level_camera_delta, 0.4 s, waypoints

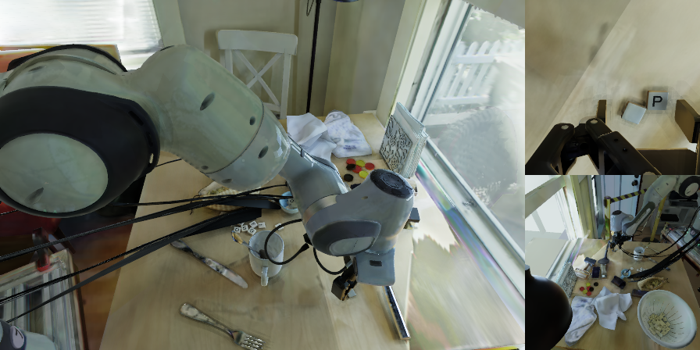R 195 678 335, -1 100 -1, 77 1 64, 67. Camera 694, -1 68 73, 100 2 0

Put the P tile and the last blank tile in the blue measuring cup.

R503506501502501500501
